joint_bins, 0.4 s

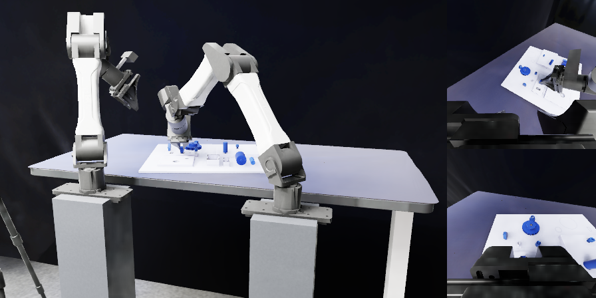R joints 53 129 89 3 33 21, 402 158 37, 84 22 -50, 26 -97 2, 9. L joints 26 103 93 -61 47 63, 388 334 171, 53 -55 -65, -71 -70 2, 73. Camera -881 -338 343, 94 25 -22, 26 -97 0

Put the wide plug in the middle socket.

128 126 125 129 126 128 0 128 128 128 128 128 128 255
